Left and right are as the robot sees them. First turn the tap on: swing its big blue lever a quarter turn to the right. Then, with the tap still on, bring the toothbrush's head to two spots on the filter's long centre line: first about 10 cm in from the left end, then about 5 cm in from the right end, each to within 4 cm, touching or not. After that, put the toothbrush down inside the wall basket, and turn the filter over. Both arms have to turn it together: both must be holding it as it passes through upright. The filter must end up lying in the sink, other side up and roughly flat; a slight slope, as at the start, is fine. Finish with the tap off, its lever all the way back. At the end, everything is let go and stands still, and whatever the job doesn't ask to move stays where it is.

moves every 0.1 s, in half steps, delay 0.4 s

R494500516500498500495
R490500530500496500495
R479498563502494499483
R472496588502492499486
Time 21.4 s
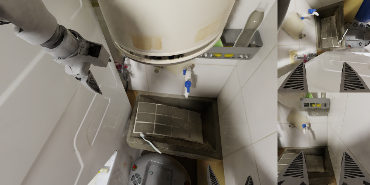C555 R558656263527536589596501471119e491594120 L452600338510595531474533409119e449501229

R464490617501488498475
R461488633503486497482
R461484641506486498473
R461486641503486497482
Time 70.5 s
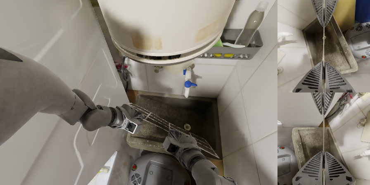C555 R511677306476572565550452572003e533654177 L478669321538587531452548426005e464521262

R490592413465500508500 L484598411464498511500
R489610422465502508500 L488614424464500513500
R488620426464504511500e479504465 L489624435464502513500
R491622436466506512500e482504474 L493630443466504512500e495608587
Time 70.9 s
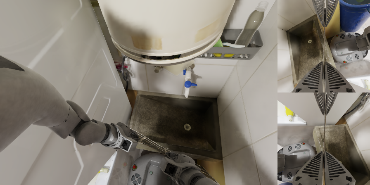C555 R504686278468585543546474585003e566645178 L471680294533594509453525415004e466525263

R497622442467506510500 L497632449466504512500e491620580
R496624445466506510500 L496634451466504512500
R495622447466506512500 L496634453466506512500
R491604450467512514500e485512513 L497616461466510512500
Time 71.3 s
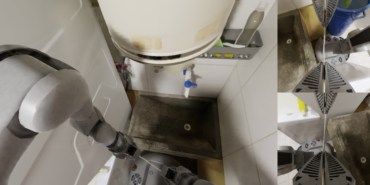C555 R501708264462590522549499587003e562646172 L469703282524596486451499413004e467542277

R488586453467516514500e489510518 L497600470467514514500
R497550470474520510500 L507564488474518512500e510612491
R496520480480522508500 L510534499480520510500e516586478
R498496488487520506500 L514504504487520506500
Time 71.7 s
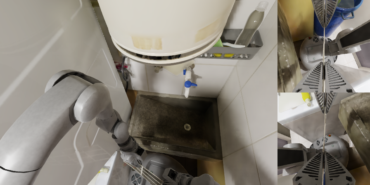C555 R498732252453588503552525582003e556648172 L468727273513591462447473419004e466567287

R502482493492516502500e507496496 L512490507493516504500
R501486498496508501500e514494498 L507490504499508502530
R509496502 L507498502500502500530
R506500500 L503500503500500500517
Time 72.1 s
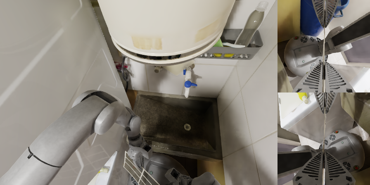C555 R497738248447585497560540569003e554650173 L470735273501585447440458432005e467584287

R506500498 L502502501
R506500498
hold
hold
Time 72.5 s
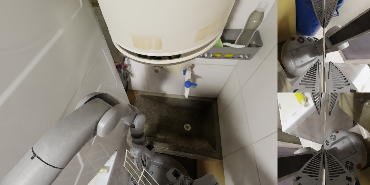C555 R497736247447585497562541566003e554649172 L470733273498584446438456435033e468585286

L502490508
L502480514
L503454530e509470495
L504432541e508456498
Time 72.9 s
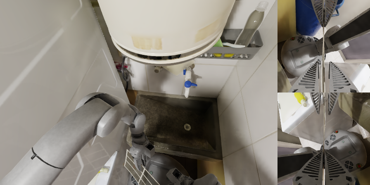C555 R497736248447585497563541566003e555649173 L470733273498584446438456435034e468585286

L505438538
Re514496504 L505454532
Re514496504 L503476518
R506502505 L502490506
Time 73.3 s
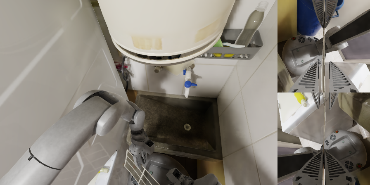C555 R498736247447585497563541566003e555649173 L470727277498584446439456434034e469582286

L502496499
hold
hold
hold
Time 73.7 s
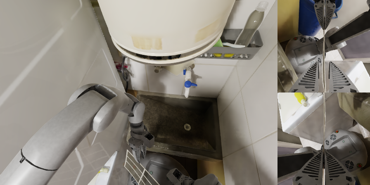C555 R498736247447585497563541566003e556649173 L471720282497584446438456435034e469577286

hold
hold
hold
R500498500501502502500 L490482495498502501500
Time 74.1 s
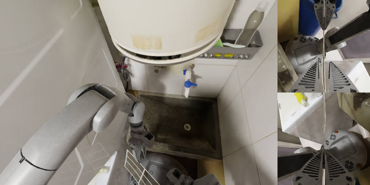C555 R497736247447585497563541566003e556649173 L471720282498584446438456435034e469577286

R499496502503504503500 L482466489496506501500
R492484507511512509500 L461432481492514502500
R483472512518520518500 L446406473489518503500
R470464503523528527500 L439390470487518504500
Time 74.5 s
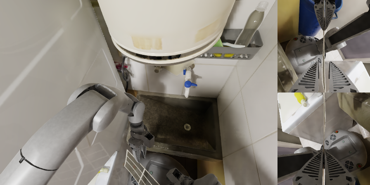C555 R498736247447585497563542566003e556648171 L470719281498584446438456435034e469575286

R465456502528534531500 L436384469487520504500
R466450498529536535500 L434382470486520502500
R470444499528538537500 L434382470486520502500
R484436501526536536500 L434382470487520504500
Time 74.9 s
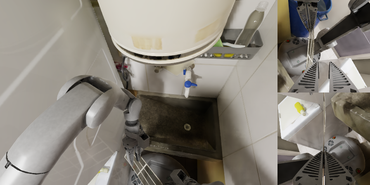C555 R498730253440578517568539562003e549646159 L460702275490579439433450446034e468564285

R494426502526536536500 L434382470487520504500
R508414500526532538500 L434384470487520504500
R518406497525530541500 L434382470487520504500
R530398497522526539500 L434382468486522502500
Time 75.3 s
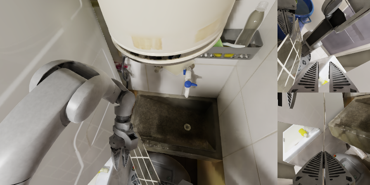C555 R493717256431555548572544553003e532638140 L447678268479571433428443462034e467550282

R538392495520524538500 L436384467486522502500
R544388493518522538500e491476478 L441394472487518504500
R548384492518518538500e504476478 L446404474489516503500
R552386484517514537500 L464436484492512502500
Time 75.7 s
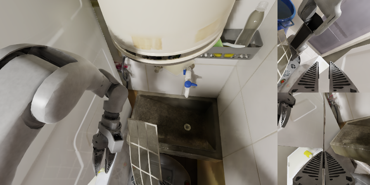C555 R496697257432524570569555548003e521632132 L433654261467563430425437479034e465537276

R552382486515514537500 L479464492496506501500
R553382488510514539500e508466470 L489484497
R551380489506514542500e514456464 L494494500
R545394491494510542500 L494498502
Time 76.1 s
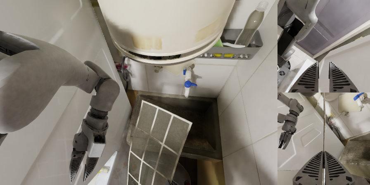C555 R505675257439498579559566547003e518628129 L424637256459557429425435492034e463528271

R541402496484508543500 L494498502
R519432501470504538500 L494498502
R506460505458500534500 L496500501
R489492505452492527500
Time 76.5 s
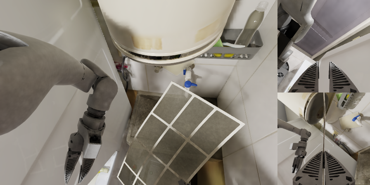C555 R517647256454474585539580546003e519620123 L422634255458556429425435494034e462526270

R475516508448488520500
R469536514444486517500
R464546519444484515500
R467560535446488514500
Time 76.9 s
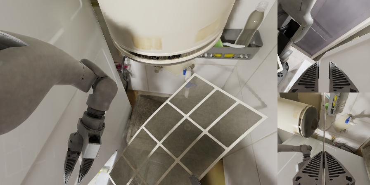C555 R522636258461484591520595526003e521608116 L422634255457556429425434494034e462526270

R470568547448494516500
R484576572455504516500
R489582589458510515500
R502580604468518512500
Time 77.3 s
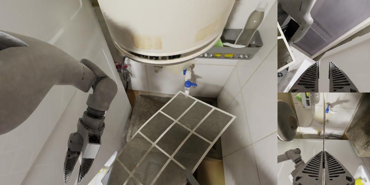C555 R516646263454518587504598482003e537603116 L422634255457556429425434494034e462526270

R509576612476524509500
R522570621483530507500e502616591
R532566626487534506500e473620596
R537562631492538502500
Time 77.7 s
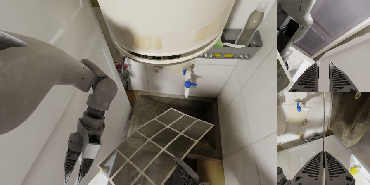C555 R511664278455539580489587451003e551616126 L422634255457556429425434494034e462526270

R538562633494542502500
R537562629494542502500
R534566628492540500500
R528570621489540497500
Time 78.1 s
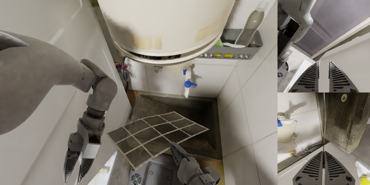C555 R512680296467548582475579444003e550634142 L422634255457556429425434494034e462526270

R523574616488540493500e387542637
R515578606485540486500e382522642
R504582595482538480500
R500576584480534477500
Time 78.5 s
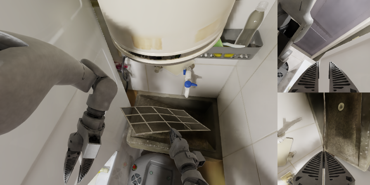C555 R515697319490554583460575447002e534651164 L422634255457556429425434494034e462526270

R497568574481530472500
R493546552485520477500
R491526538489514485500
R498506521495508491500
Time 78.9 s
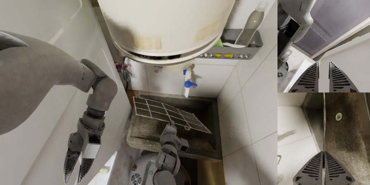C555 R518717337519564574456573448002e513654192 L422634255457556429425434494034e462526270

R498496507
R504496501
R504498499
R504498499
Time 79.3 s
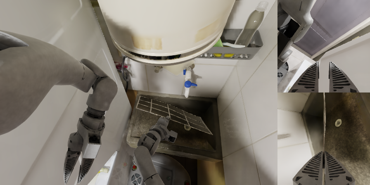C555 R517727346537567564460574446002e498646214 L422634255457556429425434494034e462526270

R504498499
R504498499
R504498501
hold
hold
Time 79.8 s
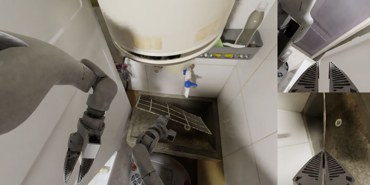C555 R516726347538567564460574446002e497644216 L422634255457556429425434494034e462526270

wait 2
R501508502500500500514
R501514504500500500505
R494528502501498502506
R492536502
R488546487499498502514
R482550476499498502510e506504498
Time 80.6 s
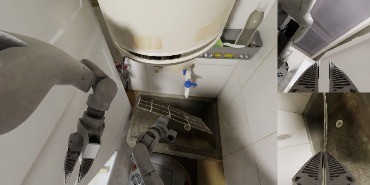C555 R518727347539567564460574446008e497644217 L422634255457556429425434494034e462526270

R483558470495498504514e510506499
R500558471492498500510
R496554478490498501512
R488554481487496504508
